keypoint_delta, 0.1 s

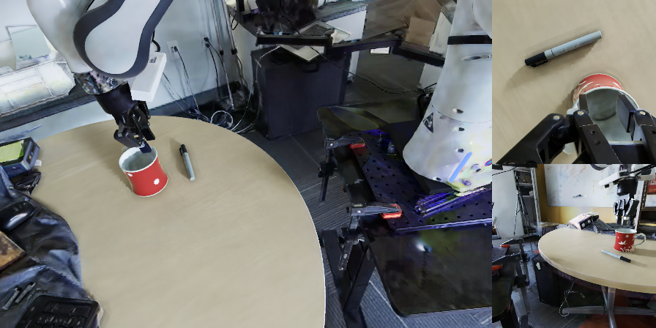R -273 445 537, 11 99 7, -3 7 -100, 36. Camera 576, -7 71 70, 100 10 0

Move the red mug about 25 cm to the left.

R505491473476499508494503518
